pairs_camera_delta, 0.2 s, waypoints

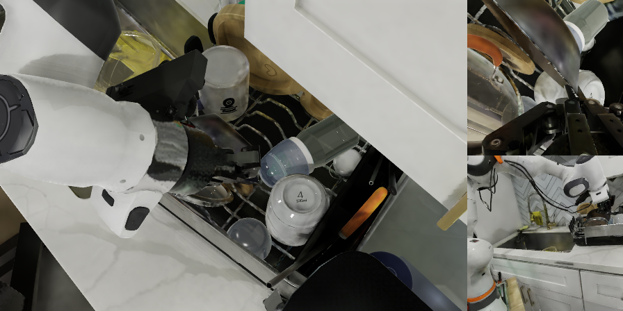R 18 26 664, 56 16 81, 82 -21 -53, 3. Camera 780, 0 -46 -89

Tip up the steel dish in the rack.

position x=+2 y=+0 z=-1 rotation rx=+0.3 ry=+0.2 rz=-0.1 grip=-3
